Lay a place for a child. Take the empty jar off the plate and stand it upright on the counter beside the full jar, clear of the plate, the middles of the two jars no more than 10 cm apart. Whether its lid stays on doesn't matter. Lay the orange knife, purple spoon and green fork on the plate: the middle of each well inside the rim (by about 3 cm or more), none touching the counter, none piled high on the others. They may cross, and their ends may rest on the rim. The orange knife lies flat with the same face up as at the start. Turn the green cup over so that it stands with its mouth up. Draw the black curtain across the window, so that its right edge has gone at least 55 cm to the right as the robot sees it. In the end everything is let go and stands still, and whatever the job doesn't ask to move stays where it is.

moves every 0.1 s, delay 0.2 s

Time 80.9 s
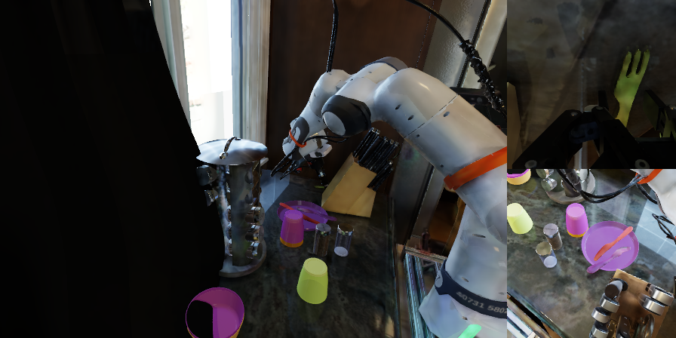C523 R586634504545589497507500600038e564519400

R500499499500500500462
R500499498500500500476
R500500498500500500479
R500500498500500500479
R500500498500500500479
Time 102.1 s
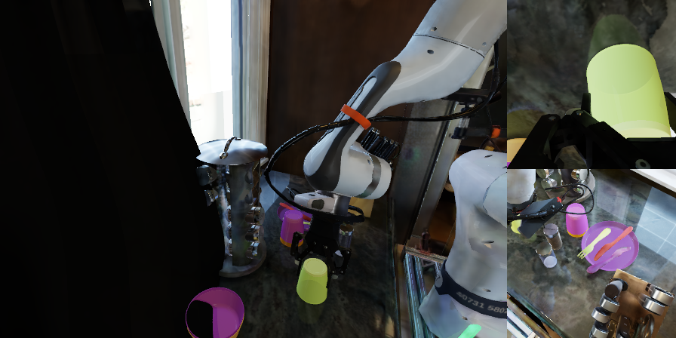C523 R536626362478590461587500451066e604472352

hold
hold
hold
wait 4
R500492501
R500484501
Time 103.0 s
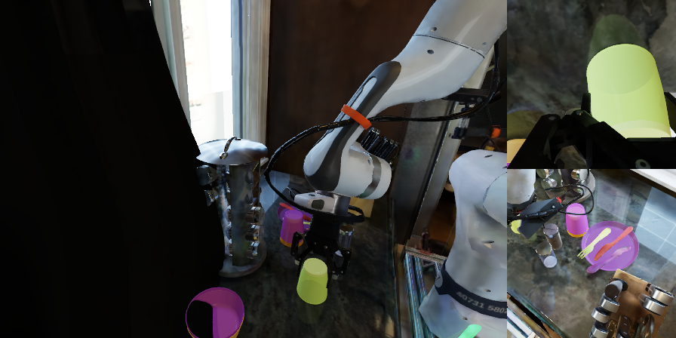C523 R536626362479590461587500451066e605472352

R502472496501496496490
R505462490501493493490
R513464478503485484490
R520470470505478476490
R526479465512473470490
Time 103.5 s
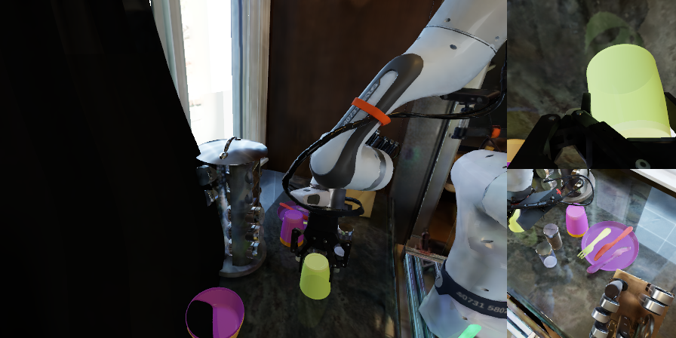C523 R538621361490592463590492457066e610471351

R528486465517470467490
R527490465524469469490
R525492465529469472490
R515497466534469478490
R506501467537469483490
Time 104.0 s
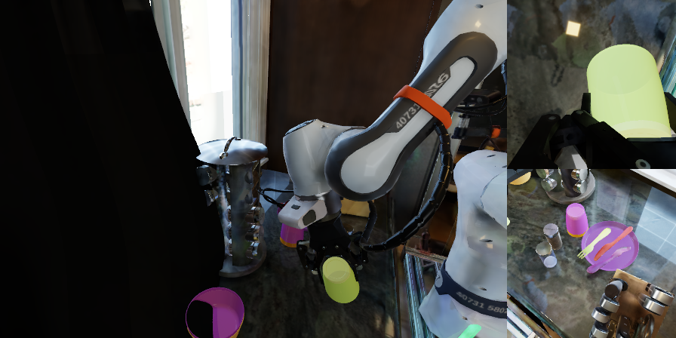C523 R548612349534593488592464483066e614471344

R490507470538469492490
R479511472538469498490
R470515473535469505490
R466518473533468509490
R465519473529468515490
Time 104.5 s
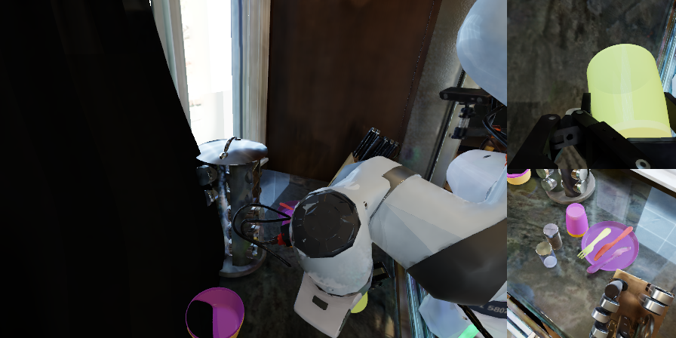C523 R548609341534579552592461498066e604472337

R466520474526468520490
R470519475521468523490
R475517477517469524490
R482517481513474520490
R489518486511478516490
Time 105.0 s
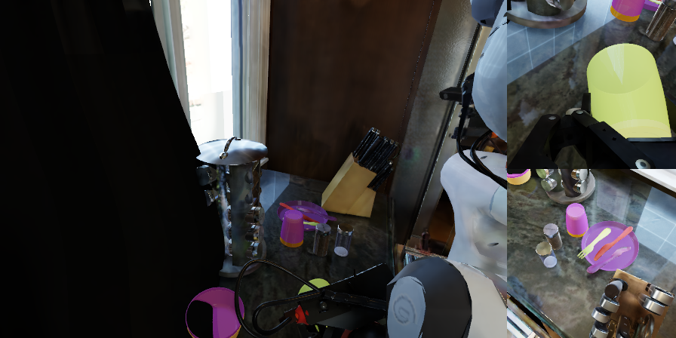C523 R532612333483554582595487528066e588476329

R496524492508485509490
R501531495506491504490
R504533499505496499490
R505533501504499497490
R505529501504500496490
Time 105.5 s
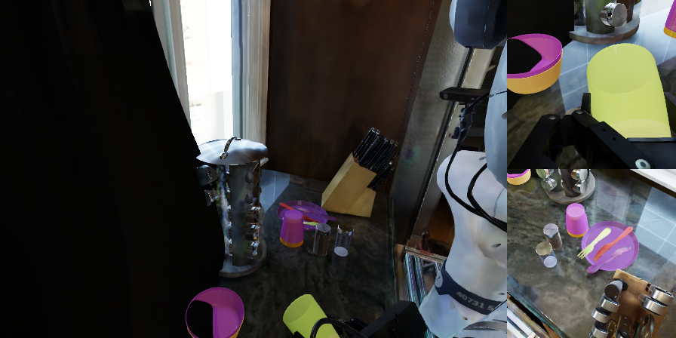C523 R526617329452539579586504550066e578482323

R505526500503500496490
R506522500503500496490
R506519500503500496490
R506516501503500496490
R506514501503500496490
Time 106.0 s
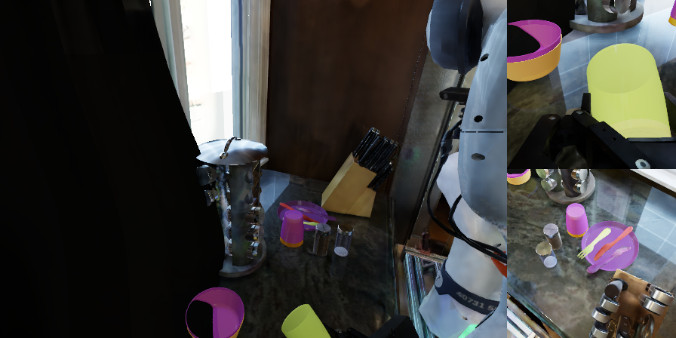C523 R525623329452538579586504551066e571487320

R507513501503500496490
R507512502503500496490
R507511502503500496490
R507511502504500496490
R507511502504500496518
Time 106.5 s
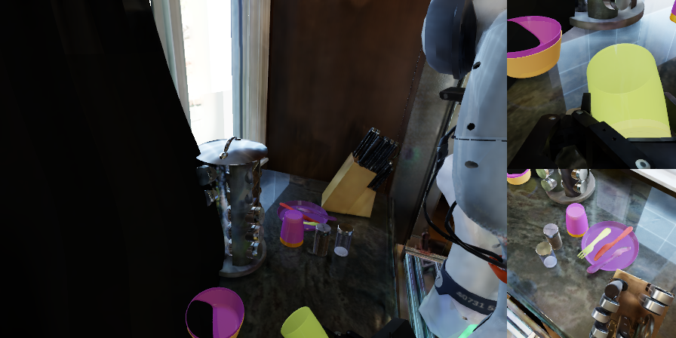C523 R525624328452538579586504551066e570488320

R507510501503500496518
R505507500502500497518
R502503500501500498515
hold
R500497500
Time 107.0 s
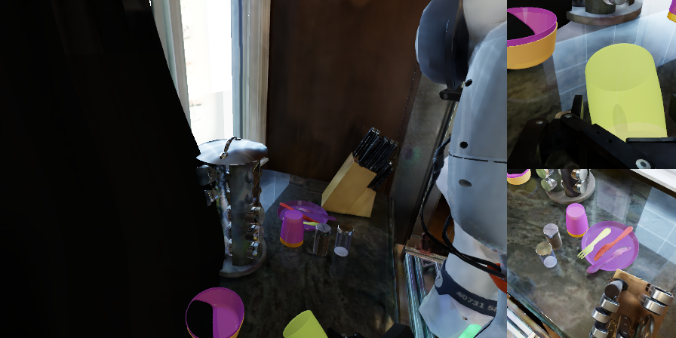C523 R527627329452537580586501551082e567490318

R500497501
R500497501
R500497501
R500497501
R500497501
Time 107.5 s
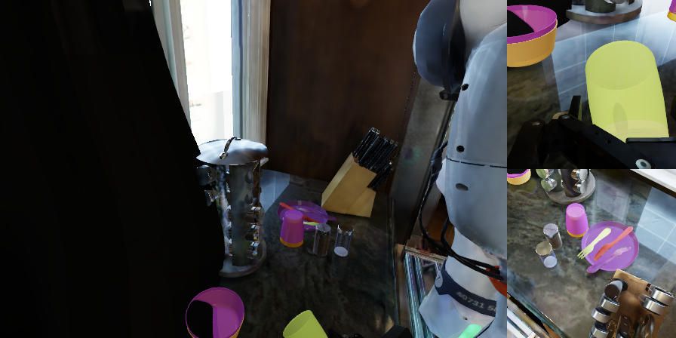C523 R527628329453537580586500551084e567491318

R500497501
R500497501
R501497501
R501497501
R501497501
R501498501
R502499501
R503500501
R503500501
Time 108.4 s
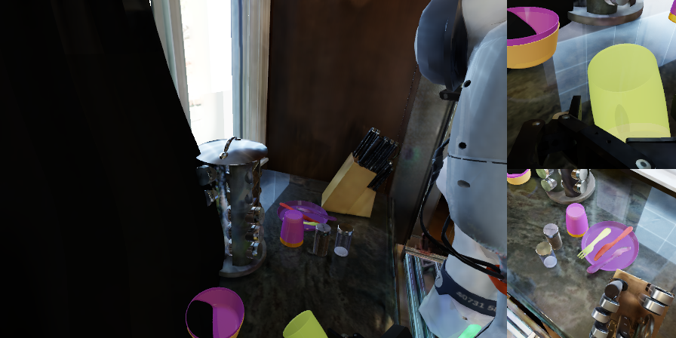C523 R526627328452537580586500551084e567490318

R503501501
R502501500
hold
hold
hold
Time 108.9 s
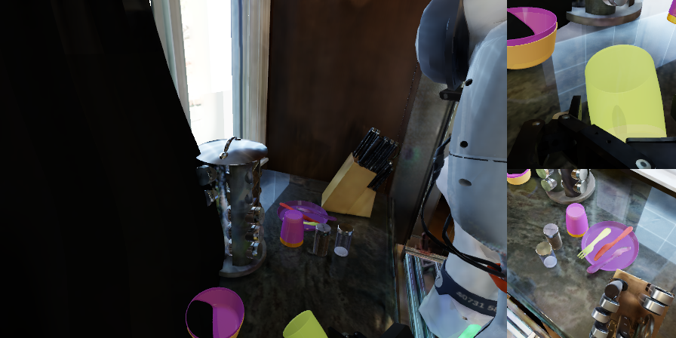C523 R527627329453537580586500551084e568490318

hold
R500497500497500498500
R500495500494500496500
R499491501491500494500
R499487503490500494500
R499485504489500494500
R500485503490500494500
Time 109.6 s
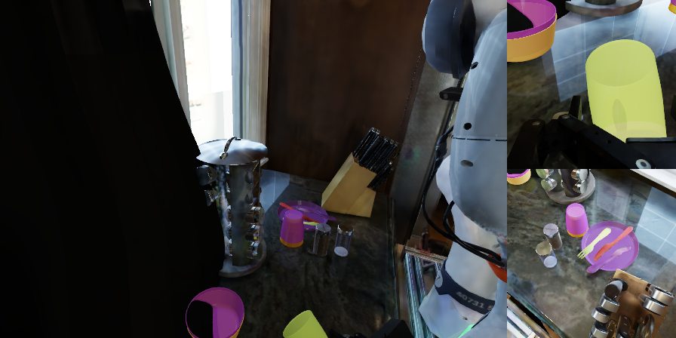C523 R527627328455545577586499551084e571487321

R500485503490499494500
R500486502490499494500
R501487502490499494500
R500487503490500494500
R500487503489500494500
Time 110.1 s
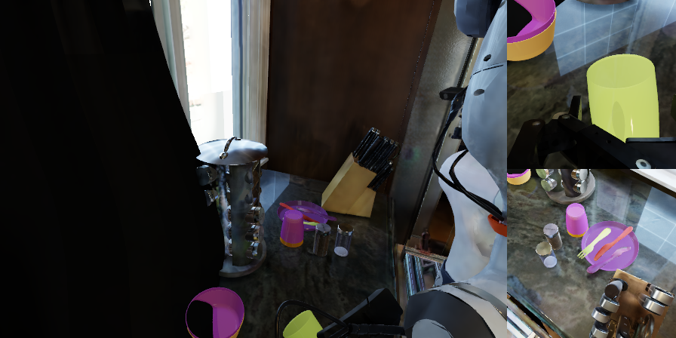C523 R527624328460559570586499551084e584478328

R499487504489500494500
R499487505489500494500
R499488505488500493500
R499489505487500492500
R498491505486500492500
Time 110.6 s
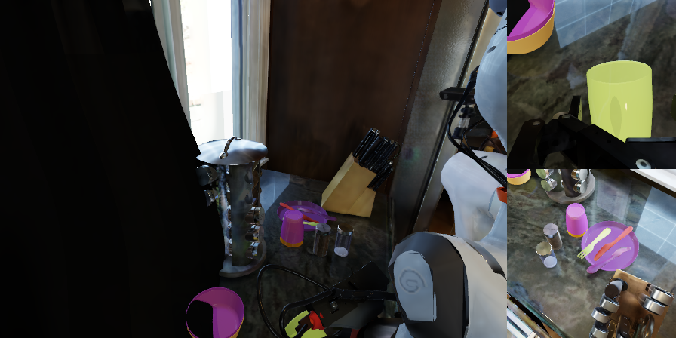C523 R527620327465573559586500551084e597473333

R498492506486500492500
R498495507485500491500
R499498506485500491500
R499500506485500490500
R500503506485500490500
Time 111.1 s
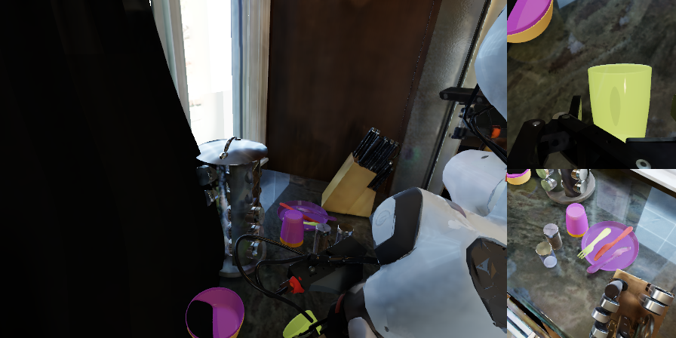C523 R527617327475587542586500551084e608471338

R500505506486500490500
R501508506487500491500
R503510504488500491500
R504513502488500490500
R504515501488499490500
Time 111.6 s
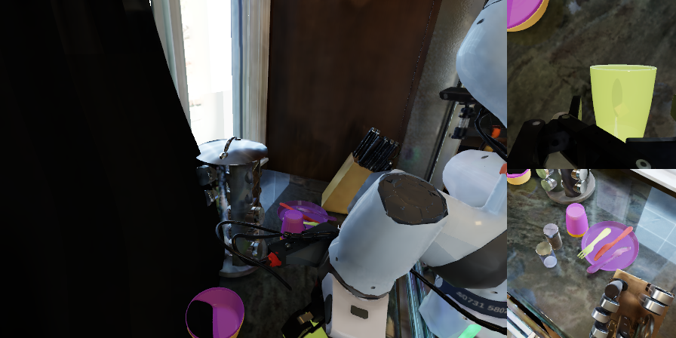C523 R526618328485596522586502551084e610471341

R504517501489499490500
R503520501489499489500
R503523501490500489500
R502525501490500489500
R501525501491499489500
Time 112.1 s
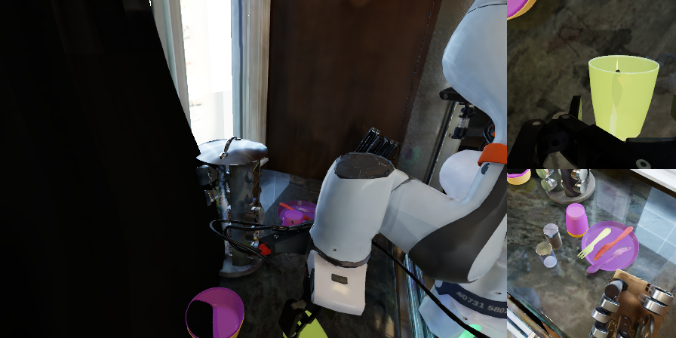C523 R527619328493600505586504551084e609471345

R499525501491499488500
R497524501492499489500
R497523501493499488500
R497521501495499489500
R498519501496499490500
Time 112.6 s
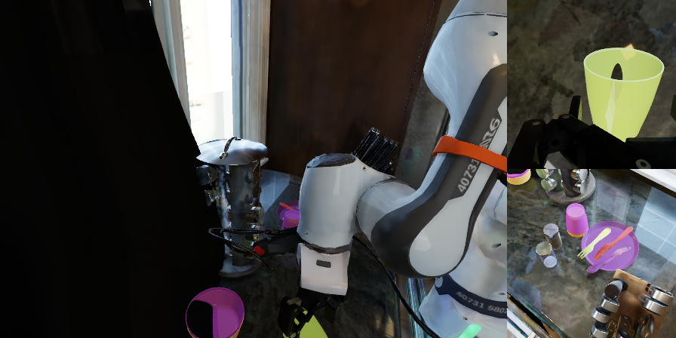C523 R528623328500599489586506550084e603471345

R499517500497499491500
R500516500498499491500
R500515500498499492500
R500514500499499493500
R500514500500499493500
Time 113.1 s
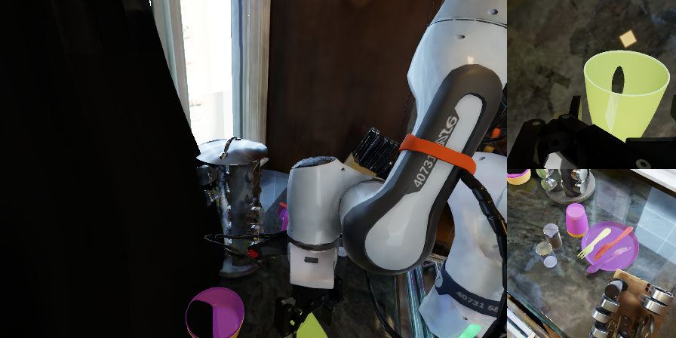C523 R527625328504598483586505550084e598472344

R500513500500499493500
R500513500500499493500
R500513500500499494500
R500513501501500495500
R501512501501500496500
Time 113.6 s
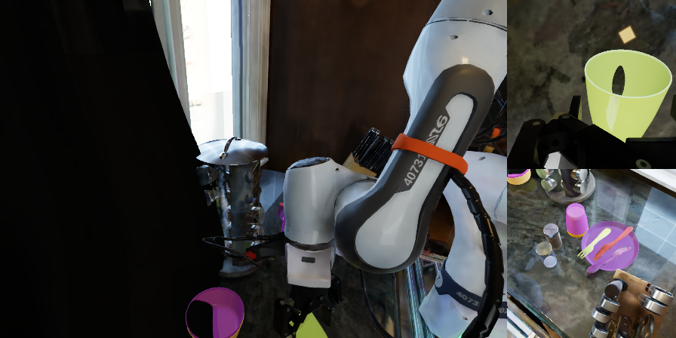C523 R527626328507598481586504551084e597472344

R503510501501500496500
R503506501
R503502500
R502498500
R502496499
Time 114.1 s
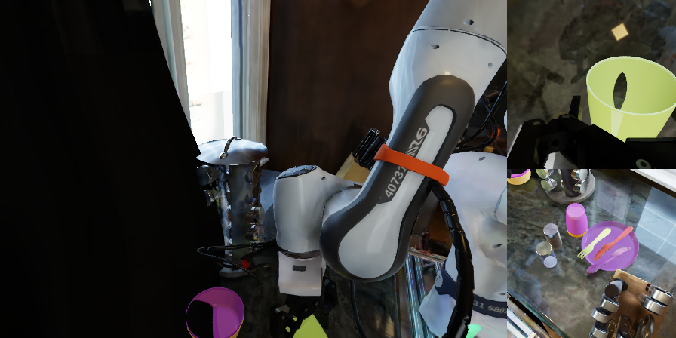C523 R527630328511598483586499551084e591474342

R502496499
R502496499
R502496499
R502496499
R502496499
R502496499
R502496499
R502497500
R502499500
R502500501
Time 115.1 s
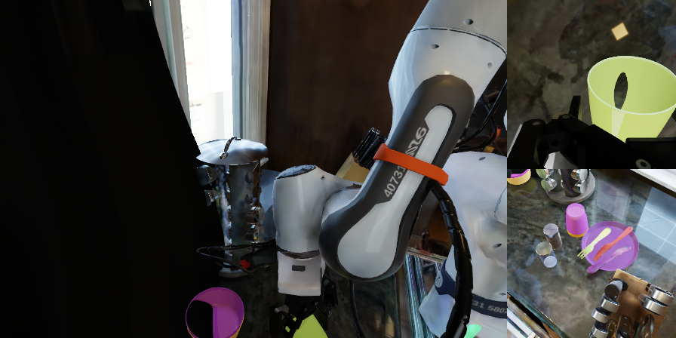C523 R526629328511598482586499551084e591474342

hold
hold
hold
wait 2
R499501501501500501460
R499501501501500501460
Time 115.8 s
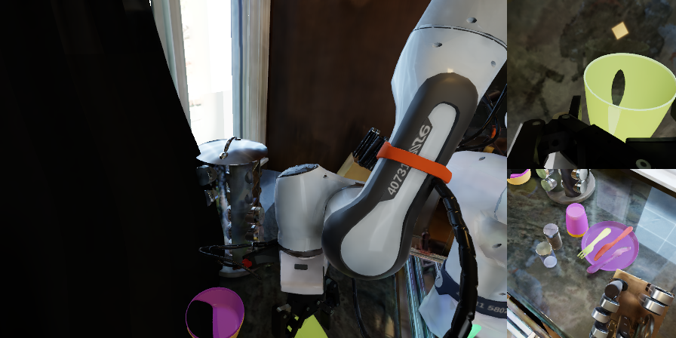C523 R527629328511598482586500551084e592474342

R499501501501500501460
R499501501501500500460
R500501501500500500460
R500501500500500500460
hold
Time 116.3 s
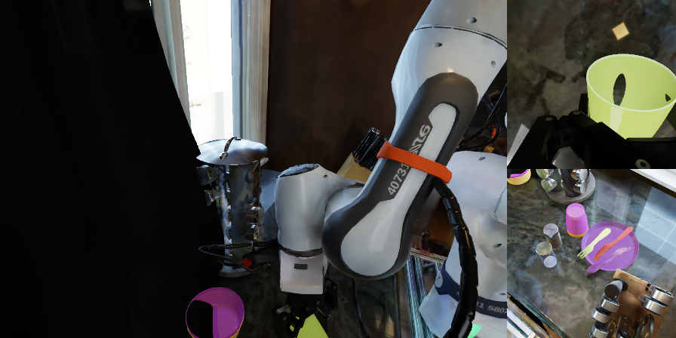C523 R527629328511598482586500551070e593473343

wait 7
R500492500
R500483500
R505468505505502495490
R510455510509504491490
R519458521519510483490
R525466530527515477490
R528479537538518477490
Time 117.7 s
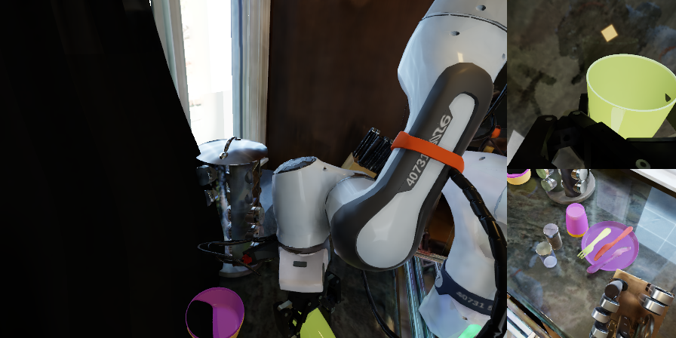C523 R530623330517598488587491549070e596473344

R528489539545518479490
R519495541550516486490
R510499542553514492490
R497501543555511501490
R488501543555508507490
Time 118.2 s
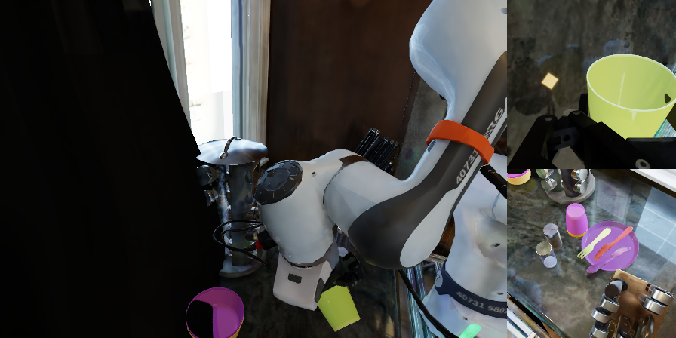C523 R542614343541587528588454513070e598472342

R483501540553504514490
R481500539551501519490
R482499533544499520490
R483498528537498520490
R484500522529497516490
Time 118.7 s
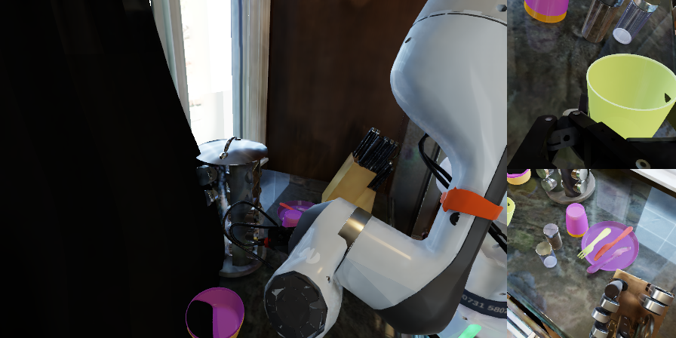C523 R542614359535558574593472477070e584477335

R485502518523497513490
R487508513516498508490
R488514509511498504490
R489515506508499502490
R489514505506499500490
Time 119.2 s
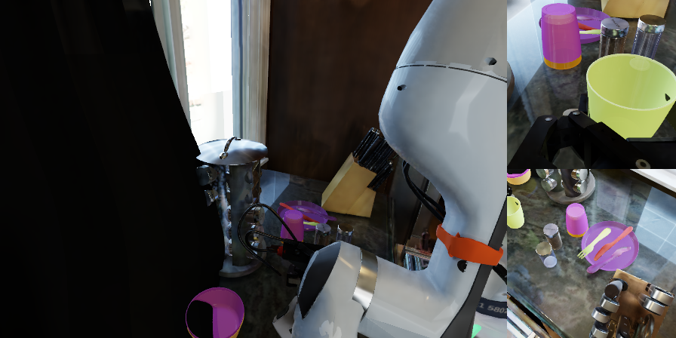C523 R540616365525539589597497474070e574482328

R489512504505499500490
R489511504504499500490
R489509504503498501490
R490507504503498501490
R490505504503498500490
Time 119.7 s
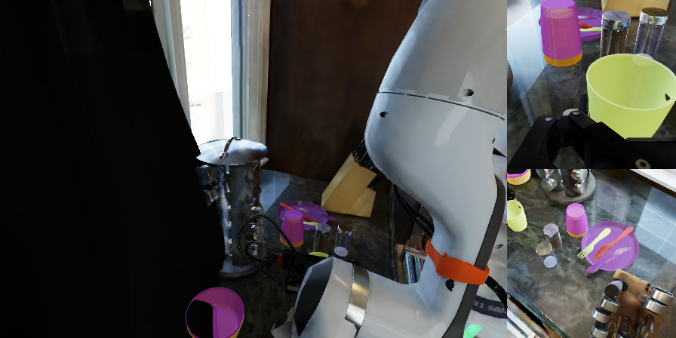C523 R540620365525536590596499474070e569486326

R491503504503499500490
R490503504503499500490
R491503504503499500490
R491503504503499500514
R493503504503499500514
R495502503502499500514
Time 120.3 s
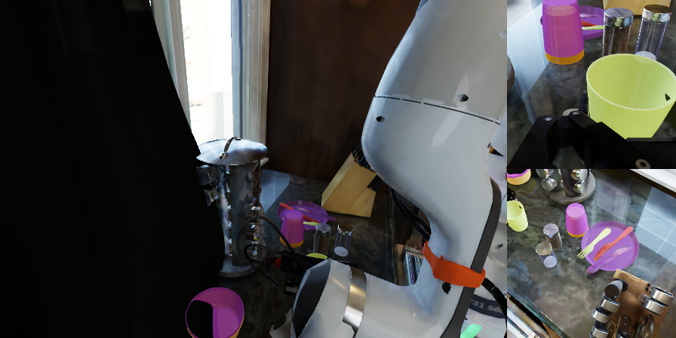C523 R539621366524536590597499474070e568487325

R497500502502499500512
R499499500
R500497500
R501497500
R501497500
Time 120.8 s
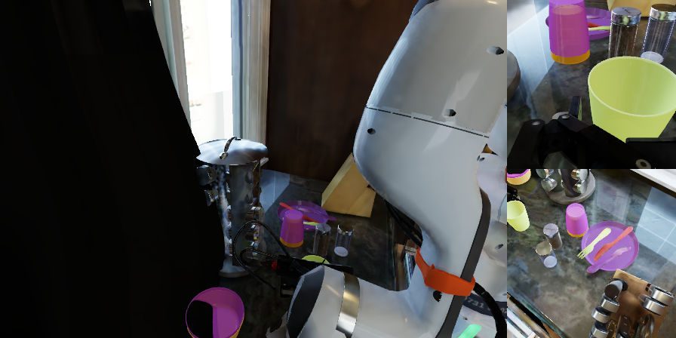C523 R537622367524534591597500475084e566489324

R501498500
hold
hold
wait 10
R502499500
R502500501
